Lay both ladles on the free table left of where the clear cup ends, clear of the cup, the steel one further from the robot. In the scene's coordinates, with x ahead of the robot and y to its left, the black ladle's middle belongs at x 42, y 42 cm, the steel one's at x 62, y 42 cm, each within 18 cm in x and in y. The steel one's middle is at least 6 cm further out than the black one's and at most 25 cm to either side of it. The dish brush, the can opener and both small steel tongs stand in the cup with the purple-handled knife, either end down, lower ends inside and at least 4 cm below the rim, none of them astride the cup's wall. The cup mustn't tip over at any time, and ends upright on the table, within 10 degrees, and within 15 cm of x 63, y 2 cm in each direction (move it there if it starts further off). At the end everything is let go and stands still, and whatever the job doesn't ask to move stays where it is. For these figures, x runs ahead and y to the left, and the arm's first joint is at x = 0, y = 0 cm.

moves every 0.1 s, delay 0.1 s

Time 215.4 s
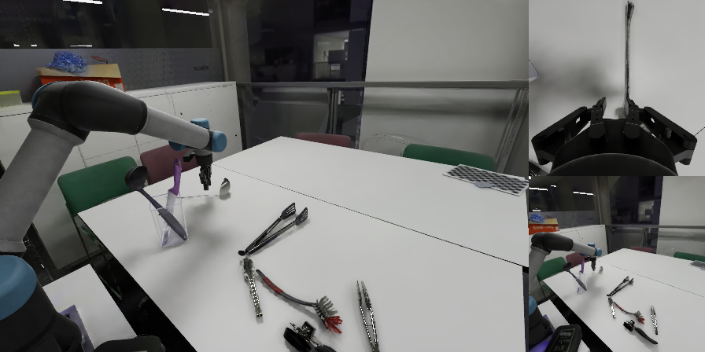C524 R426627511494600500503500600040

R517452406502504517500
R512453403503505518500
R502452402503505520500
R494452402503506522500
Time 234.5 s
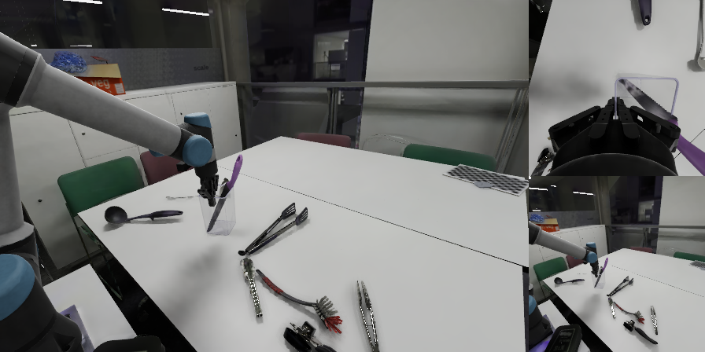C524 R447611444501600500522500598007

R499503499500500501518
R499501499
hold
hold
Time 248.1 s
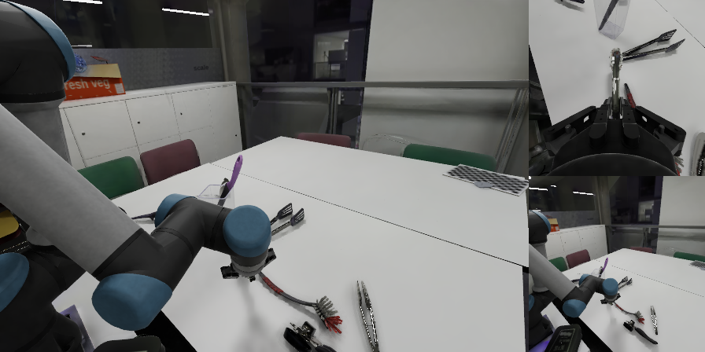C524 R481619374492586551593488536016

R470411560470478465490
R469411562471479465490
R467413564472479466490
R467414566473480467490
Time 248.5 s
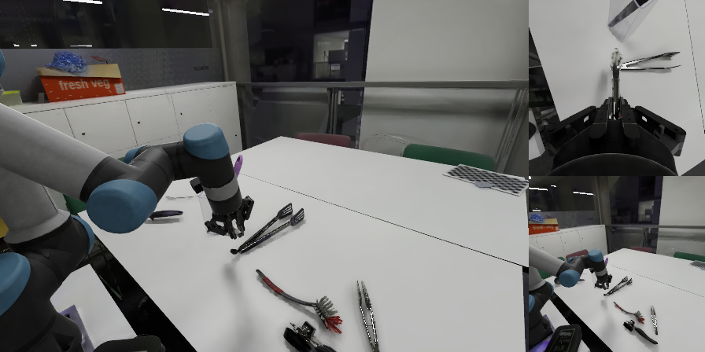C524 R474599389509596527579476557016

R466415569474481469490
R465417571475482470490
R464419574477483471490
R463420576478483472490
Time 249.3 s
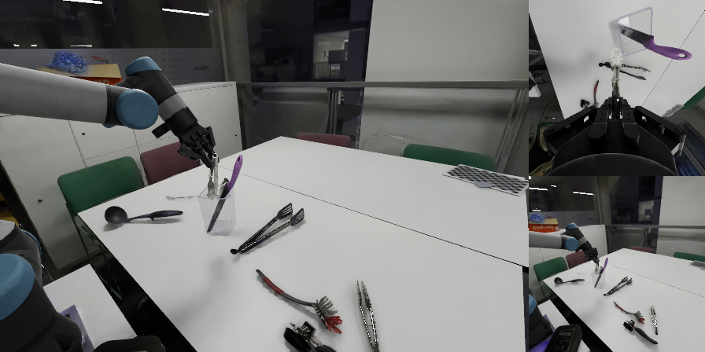C524 R458562423551586497544477587016

R467465567477483473490
R471491558477482472490
R478510543480485476490
R485521531483487480490
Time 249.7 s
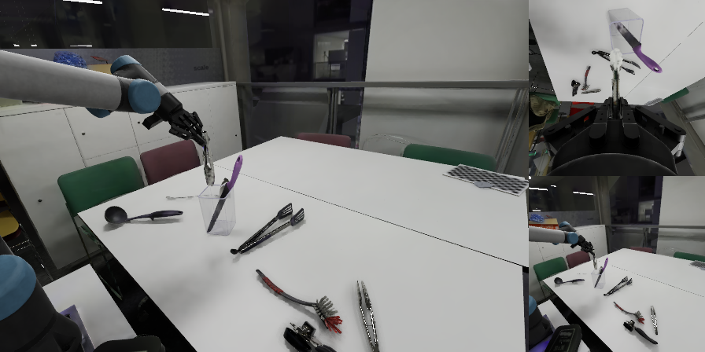C524 R450553440569572490527487595016

R490519519489492486490
R494514510493495492490
R497508505496497495490
R499503502498499498490
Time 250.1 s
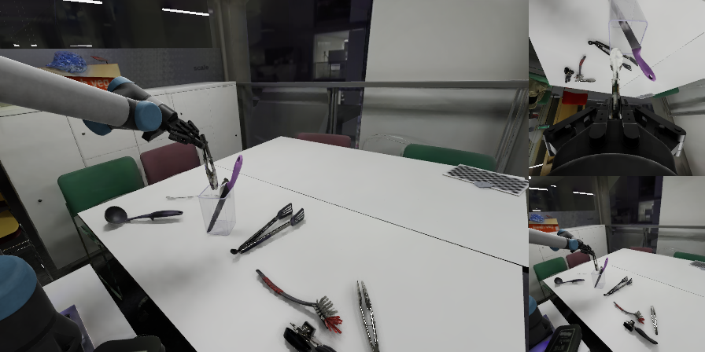C524 R447557446579561489518495598016

hold
hold
hold
hold
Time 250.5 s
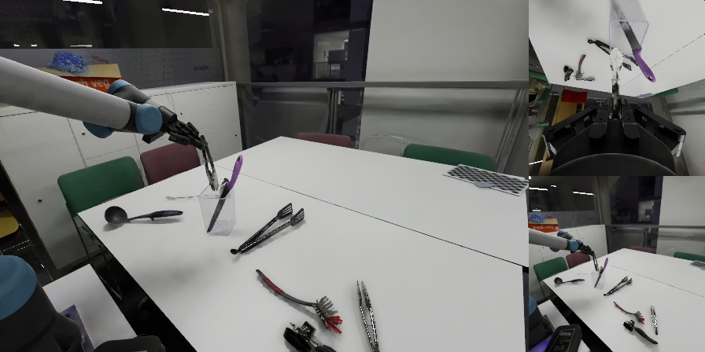C524 R447558446579560489517496598016

hold
R500503501
R500507502
R501517503
R502527503500500499490
R503537503
R504544502
R505550501
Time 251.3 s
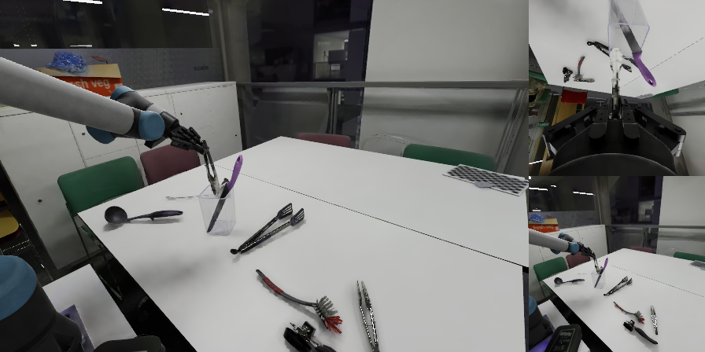C524 R447564447580559488517496598016

R505553501
R506557500
R506559500
R506558500
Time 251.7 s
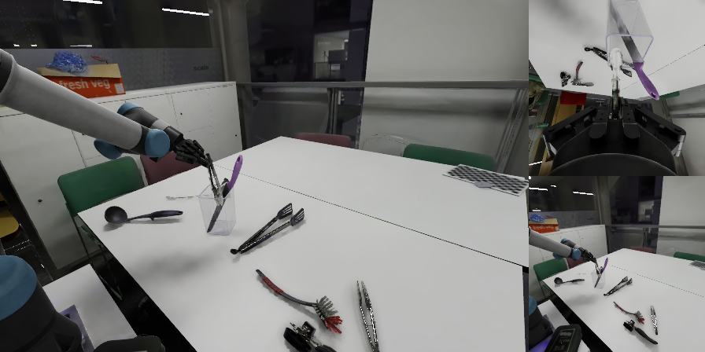C524 R448576448580559489517496599016

R506557500
R506553500
R506549499
R505540499
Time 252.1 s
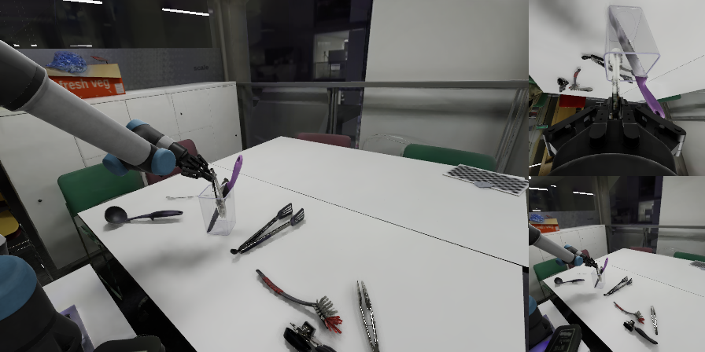C524 R450589448580559489517496599016

R504533499
R503524499
R502517499
R501511499
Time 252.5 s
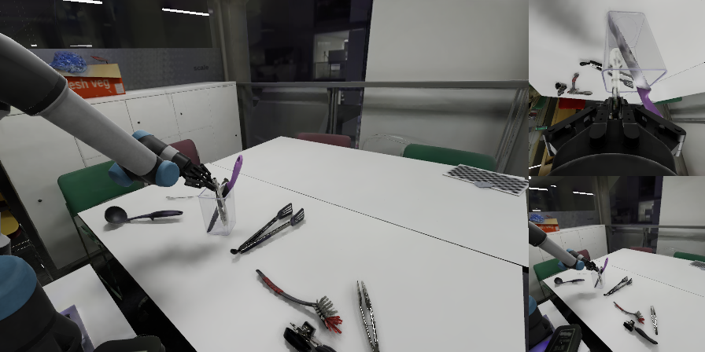C524 R451597448580559489517496599016

R501507499
R501504499
R501503499
R500502499
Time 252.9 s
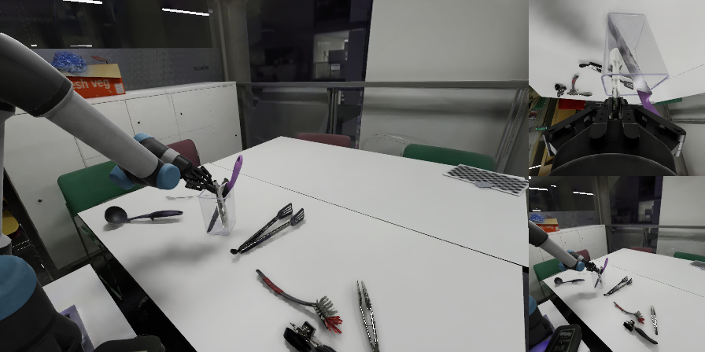C524 R451599448580559489517496599016

hold
hold
hold
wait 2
R500499500500500500515
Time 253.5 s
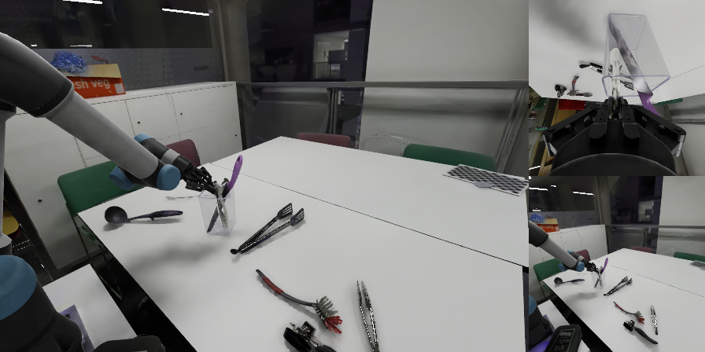C524 R451600448580559488517496598016

R499499500500500500515
R499499500500500500515
R499498500500500500515
R495494501500500500513
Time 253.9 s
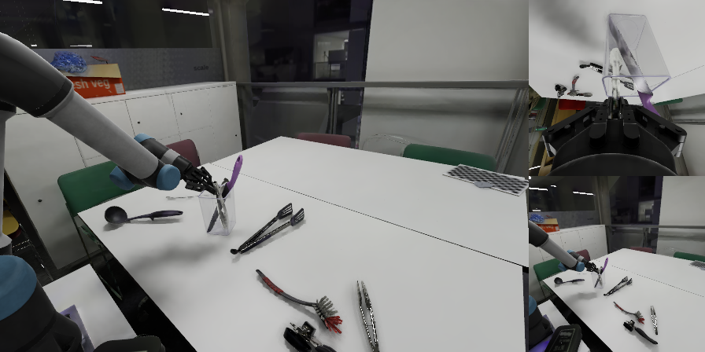C524 R451600448580559488517496598025

R491490502
R486482501499499501500
R483475500498497503500
R496475491494493508523
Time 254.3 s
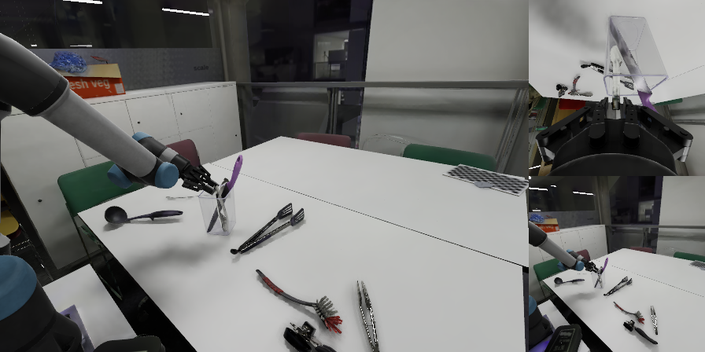C524 R449598448580559488517497599031

R510477483490489513523
R536487471485483520523
R558496461481479525523
R575505453478475530513
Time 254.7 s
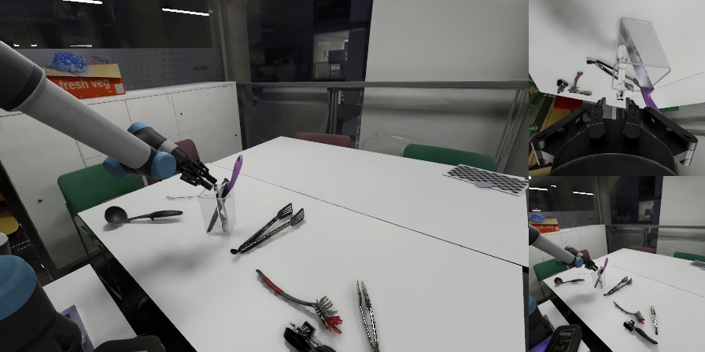C524 R451593444574566490509506599047

R585511448476473532500
R591516445476472534500
R593519444476471534500
R594523443476471534500
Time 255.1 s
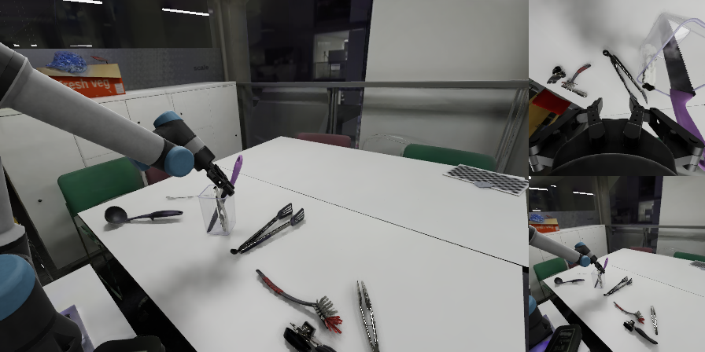C524 R470596432557582488484525595054

R595526443476472534500
R595529443475472534500
R595531442475472535500
R594533442475472535500
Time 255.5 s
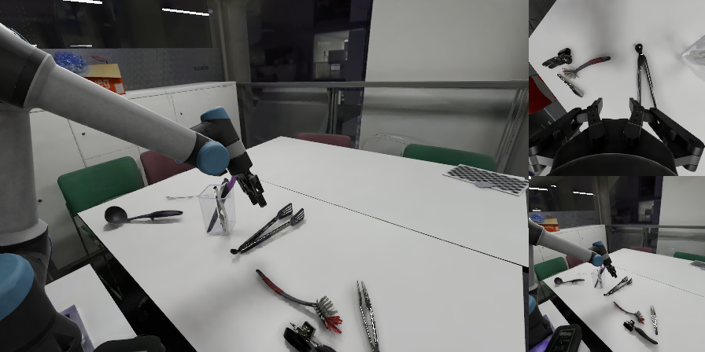C524 R493601419535592481454535582054

R594534442475472535500
R593536443475472534500
R593538443476473534500
R592541443476473534500
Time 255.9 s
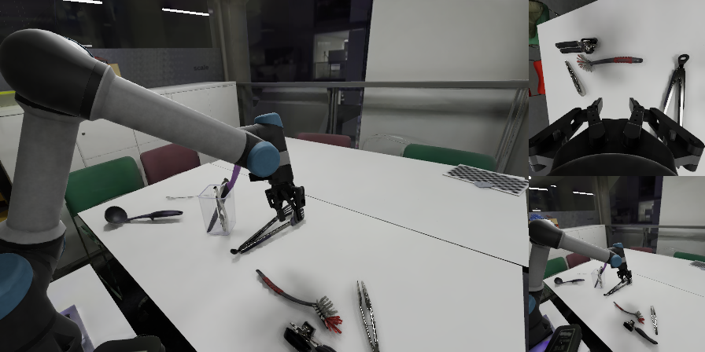C524 R515609405514593467427533560054

R591544444476473534500
R586545446477474532500
R582545449478476530500
R571541456481479526500
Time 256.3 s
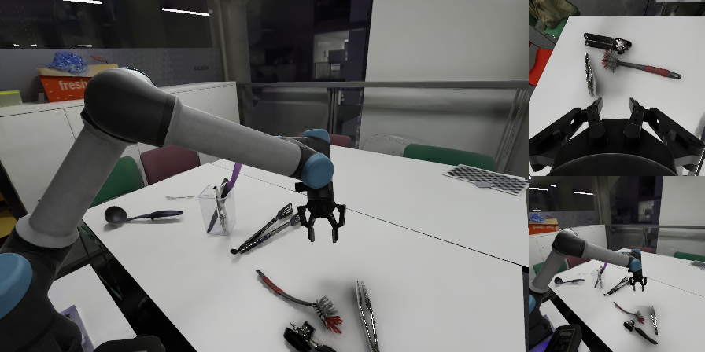C524 R537619392499587450409519536054

R562536462483482523500
R547529471487486517500
R535522478491490513500
R522515485494493508500
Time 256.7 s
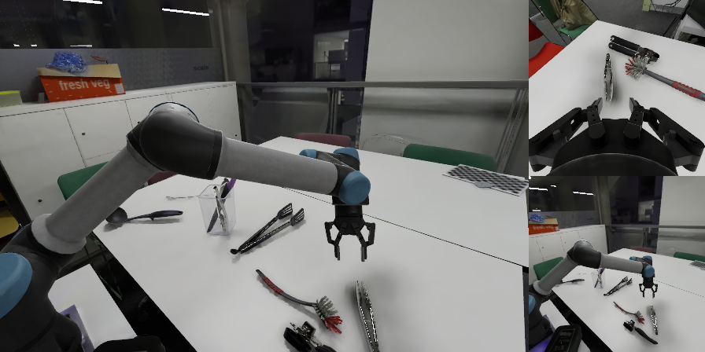C524 R552627383491577437402505520054

R513510491497496505500
R507507495498498503500
R503505497
R502504498
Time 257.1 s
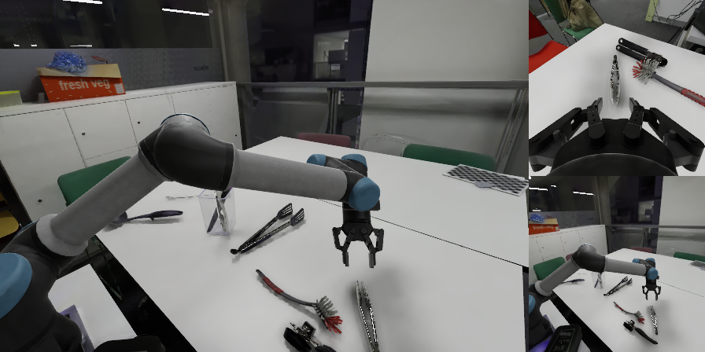C524 R556629380490575434401501515054

R501503499
R501503499
R501502499
hold
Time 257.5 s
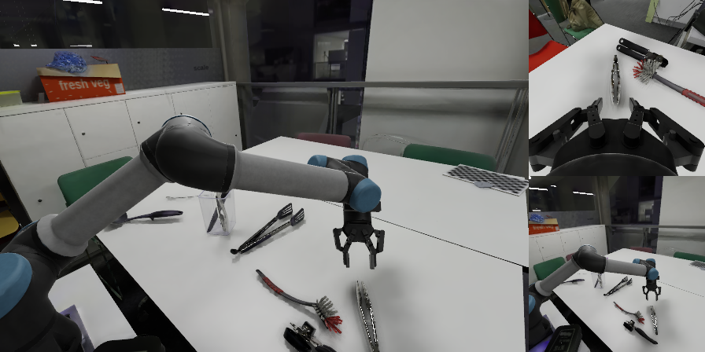C524 R556630380490574434401500515054

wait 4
R499504496
R499510491
R497520481
R497529473
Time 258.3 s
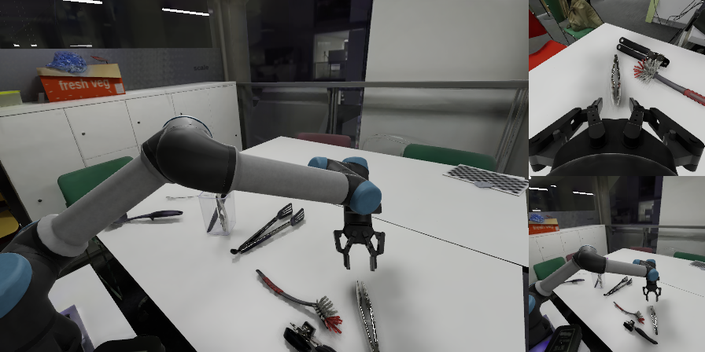C524 R556631379490574434401500515054

R496532469
R496532469
R497524475
R497517482
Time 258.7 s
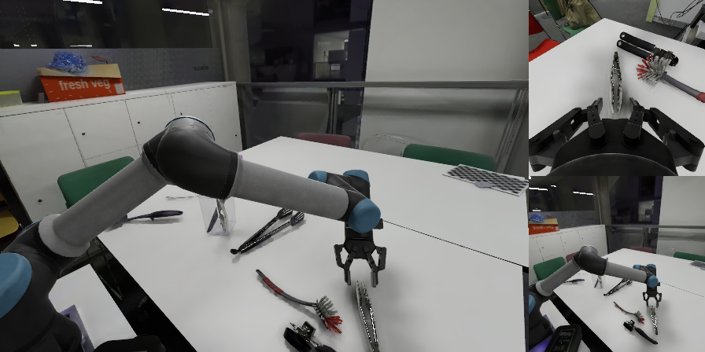C524 R556639372489574434401499515054

R498509488500499499460
R499505493500499499460
R499501496500499499460
R500499498
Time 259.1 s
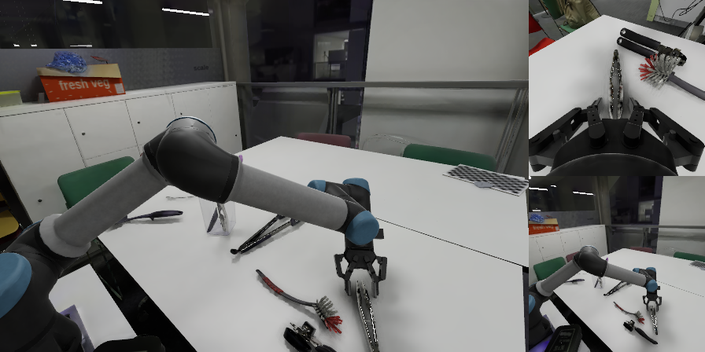C524 R555643368490574434401500515049

R500497499500500500460
R499496500500500500471
R496493501500500500479
R496493501500500500479
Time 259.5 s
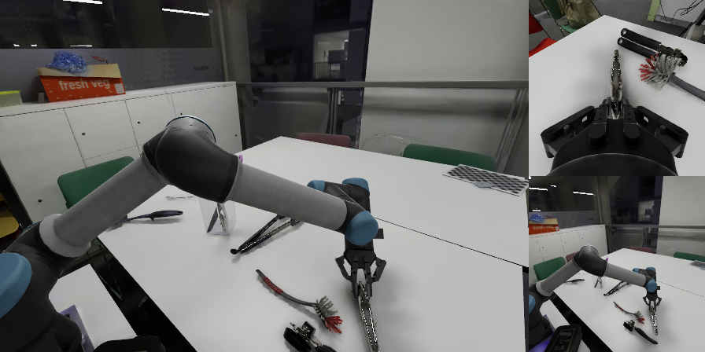C524 R555643368491574433401500514021

R496494502500500500479
R498494502
R498495502
R499495502
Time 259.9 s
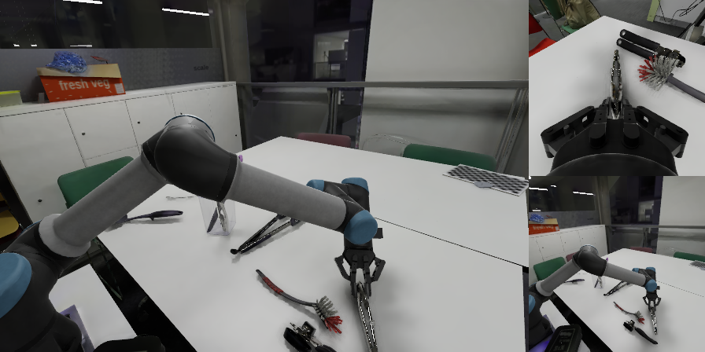C524 R554643368490574433401500514021

R499495502
R500496502
R500497501
hold
hold
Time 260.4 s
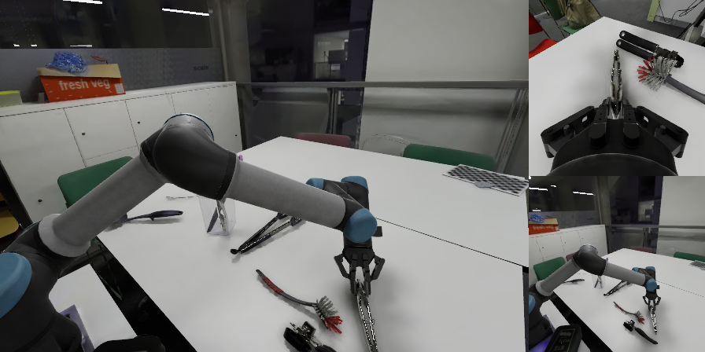C524 R554641369490574433401500514021

hold
R498497502
R497493503
R497493503
R497495502
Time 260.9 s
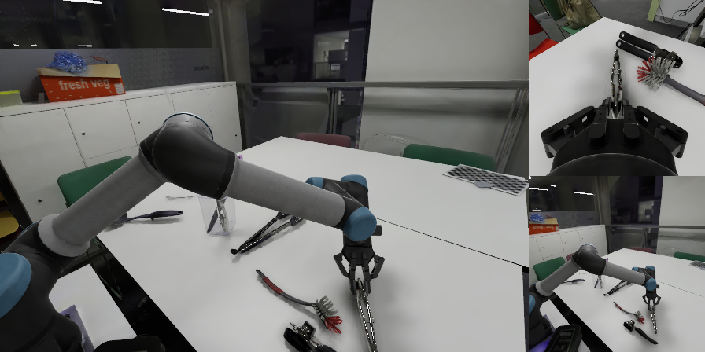C524 R554641369491574434401500514021

R498497501
hold
hold
hold
